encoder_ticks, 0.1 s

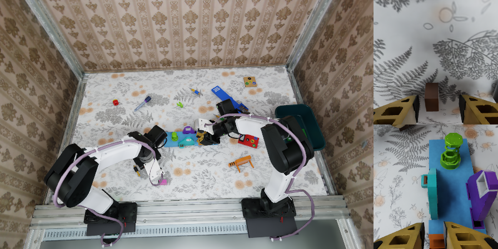R joints 21 103 53 -15 -46 -56, 288 -52 64, -1 77 -64, 100 0 -1, 19. L joints -42 88 45 -43 -10 110, 209 170 27, 15 9 -98, -53 85 0, 38. Camera -138 -9 939, 49 1 -87, -3 -100 -2
2288,3222,2657,1875,1529,1409,19,1567,3053,2557,1564,1935,3295,38

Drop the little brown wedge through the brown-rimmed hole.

2288,3222,2657,1875,1529,1409,19,1573,3077,2557,1594,1948,3306,37
